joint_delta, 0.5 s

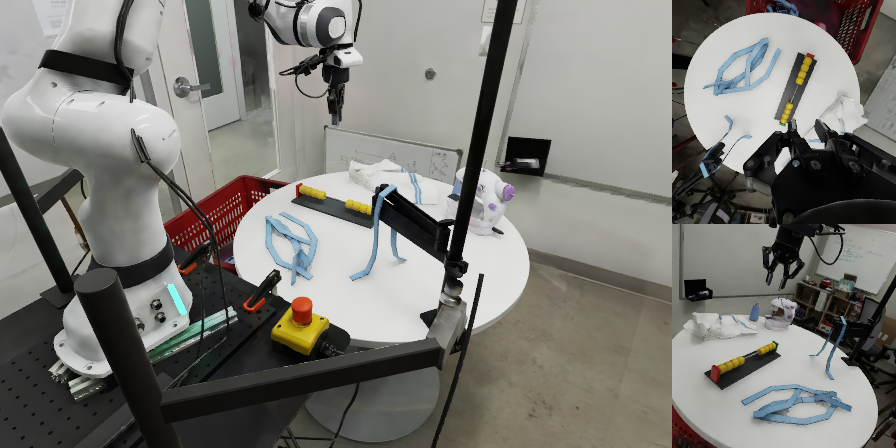R joints 11 34 -9 -90 6 126 72, 710 48 322, 5 1 -100, 94 34 5, 38. Camera -259 -560 687, 71 45 -54, 53 -85 0

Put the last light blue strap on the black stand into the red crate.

R384338491259481560147499
